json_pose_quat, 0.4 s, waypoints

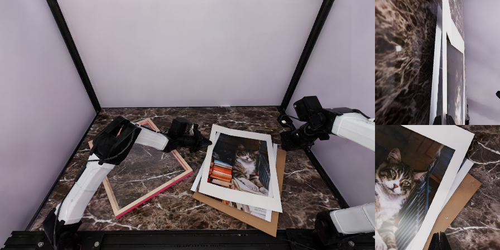R 299 -362 133, 40 7 -92, 18 -98 0, 0. L 415 -84 28, 18 -91 -36, -6 -38 92, 4. Camera -177 16 671, 75 1 -66, 0 -100 -1
{"right": {"position": [0.299, -0.362, 0.133], "rotation": [0.018, -0.975, -0.086, -0.205], "gripper": 0.000}, "left": {"position": [0.415, -0.084, 0.028], "rotation": [0.556, 0.825, 0.028, 0.093], "gripper": 0.004}}

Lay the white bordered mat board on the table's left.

{"right": {"rotation": [0.020, -0.975, -0.085, -0.206]}, "left": {"position": [0.418, -0.080, 0.067], "rotation": [0.604, 0.792, 0.036, 0.086], "gripper": 0.000}}
